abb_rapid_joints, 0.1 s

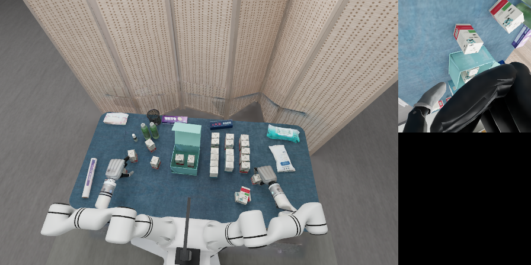R joints 14 -74 8 -77 -96 57 1, 342 -360 99, -1 44 -90, 94 31 15, 37, tips -20 97 123, -32 132 134, -30 88 80, -45 93 66, -61 88 57. L joints 0 -67 -5 -96 92 82 2, 314 353 212, 40 -59 -70, 90 11 42, 51, tips -4 84 133, 11 132 144, 18 90 83, 33 90 74, 51 91 69. Camera -86 -44 1317, 50 4 -86, 7 -100 0
T_ROB_R: MoveAbsJ [13.5,-73.6,7.7,-76.5,-96.5,57.0,0.5], vmax, fine, tool0;
T_ROB_R: g_MoveTo 36.8;
T_ROB_R: Set_thumb [-20.5,96.6,123.2];
T_ROB_R: Set_index [-31.6,131.9,134.5];
T_ROB_R: Set_middle [-29.7,87.6,79.5];
T_ROB_R: Set_ring [-45.5,92.7,66.1];
T_ROB_R: Set_little [-60.6,87.8,57.2];
T_ROB_L: MoveAbsJ [-0.4,-66.9,-5.2,-96.4,92.1,81.9,1.9], vmax, fine, tool0;
T_ROB_L: g_MoveTo 51.2;
T_ROB_L: Set_thumb [-4.4,84.4,133.1];
T_ROB_L: Set_index [11.2,132.0,144.2];
T_ROB_L: Set_middle [18.1,90.1,83.3];
T_ROB_L: Set_ring [33.0,89.8,73.7];
T_ROB_L: Set_little [51.2,90.9,69.2];

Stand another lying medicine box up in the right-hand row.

T_ROB_R: MoveAbsJ [8.0,-78.9,14.1,-88.5,-83.9,56.9,-18.9], vmax, fine, tool0;
T_ROB_R: g_MoveTo 19.8;
T_ROB_R: Set_thumb [-20.6,96.1,123.7];
T_ROB_R: Set_index [-31.6,132.0,134.5];
T_ROB_L: g_MoveTo 56.7;
T_ROB_L: Set_thumb [-4.5,84.8,132.8];
T_ROB_L: Set_index [11.3,131.1,144.0];
